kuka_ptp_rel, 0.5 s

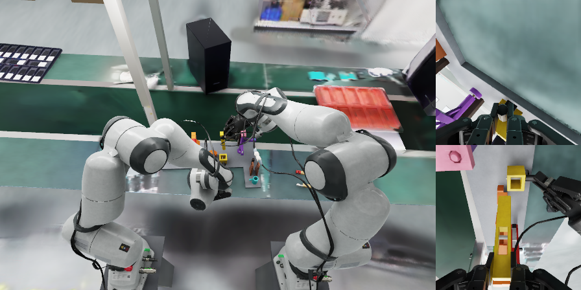R joints 4 13 18 -122 50 136 71, 516 -17 236, -5 61 -79, -100 -8 0, 24. L joints -19 34 -26 -137 149 129 -19, 439 -29 40, 77 -30 -57, -7 84 -54, 15. Camera -132 6 1185, 53 0 -85, 4 -100 2

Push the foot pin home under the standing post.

R: GRIP(0.4)
L: PTP_REL {A1 -0.31, A2 -0.02, A3 -0.34, A4 -0.37, A5 -1.21, A6 -0.97, A7 0.25}
L: GRIP(0.0)
